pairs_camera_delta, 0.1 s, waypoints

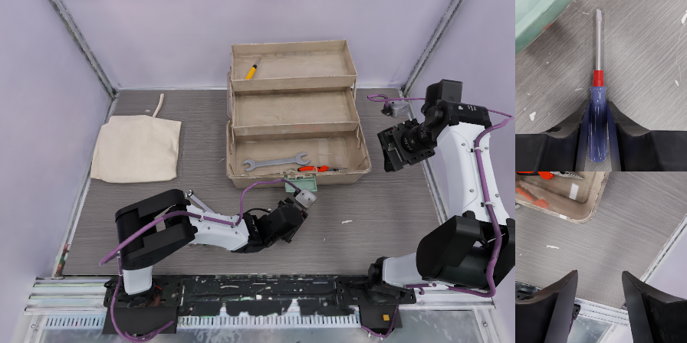R 361 -24 769, -11 14 98, 91 -37 15, 55. L 104 150 885, 55 -18 82, 72 60 -36, 22. Camera 864, -1 -49 -87

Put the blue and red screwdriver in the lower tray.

R: position x=+0 y=-1 z=+0 rotation rx=-0.3 ry=-0.3 rz=-0.1 grip=-1 | L: position x=-10 y=-1 z=-22 rotation rx=-1.0 ry=+0.3 rz=+0.8 grip=-22
